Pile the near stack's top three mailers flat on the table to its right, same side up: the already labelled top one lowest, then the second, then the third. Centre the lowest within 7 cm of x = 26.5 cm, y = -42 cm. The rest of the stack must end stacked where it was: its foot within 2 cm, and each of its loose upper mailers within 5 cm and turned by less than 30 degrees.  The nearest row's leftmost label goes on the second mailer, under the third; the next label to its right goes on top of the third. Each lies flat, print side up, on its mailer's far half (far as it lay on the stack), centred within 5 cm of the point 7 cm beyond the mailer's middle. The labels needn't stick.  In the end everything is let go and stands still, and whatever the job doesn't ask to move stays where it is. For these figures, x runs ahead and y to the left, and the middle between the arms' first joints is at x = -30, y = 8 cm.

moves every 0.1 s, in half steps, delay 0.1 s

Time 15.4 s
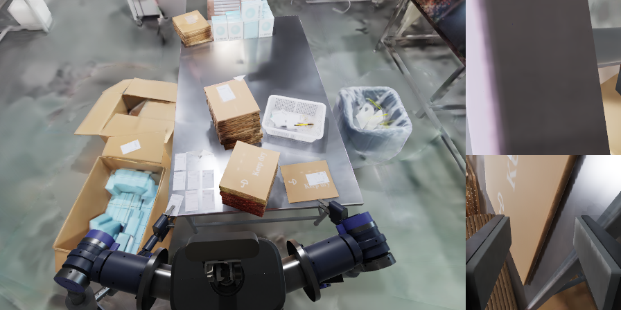C559 R616848380451549572527587460037e575794294 L399865376536531588487595471087e344783244

L500504500
L502504501
hold
L500502500
L499504502
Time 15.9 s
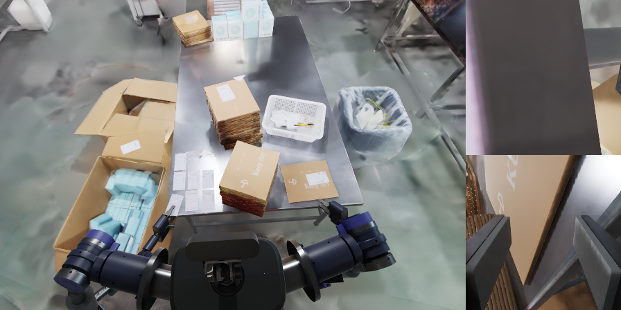C559 R616848380451549572527587460037e575794294 L399865376536531588487595472087e344783245

L500506500
L500500500
L500500500
hold
hold
